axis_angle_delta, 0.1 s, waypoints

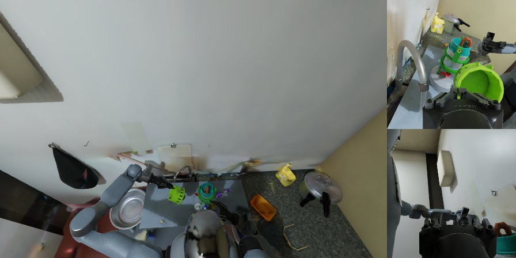R 248 -74 340, 31 83 46, 95 -26 -17, 58. L 403 162 269, -19 -83 -53, -94 -1 35, 8. Camera -41 38 1313, 70 -3 -72, -5 -100 -1

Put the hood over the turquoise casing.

right position: 0.0 -0.1 -0.1; rotation: -0.10 0.01 0.99 0.2
left position: -1.9 -2.9 1.2; rotation: -0.96 0.26 -0.08 7.0; gripper: 0.0
